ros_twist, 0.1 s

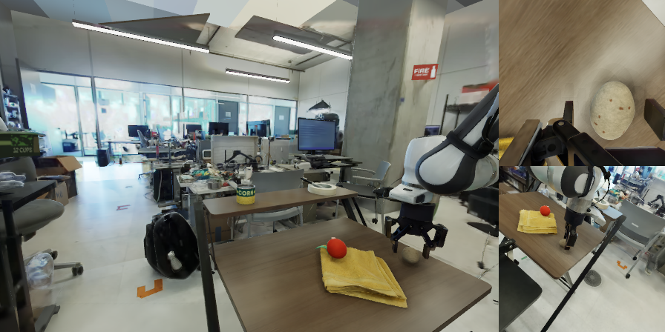R 578 -156 25, -1 0 -100, -71 -70 1, 72. Camera 266 513 372, 90 -39 -17, -39 -92 3

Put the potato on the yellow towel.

twist: {linear: {x: 0.000, y: 0.000, z: 0.000}, angular: {x: 0.00, y: 0.00, z: 0.00}}
gripper: {position: 0.071}
